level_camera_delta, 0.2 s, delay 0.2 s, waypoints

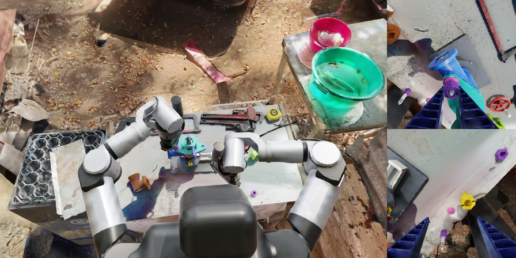R 109 1051 279, 1 100 0, 69 0 -72, 77. L -98 1011 419, 0 100 2, 46 -2 89, 24. Camera 1204, -1 90 44, 100 2 0

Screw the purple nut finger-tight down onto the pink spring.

R500500500500500500499 L500500500500499500488
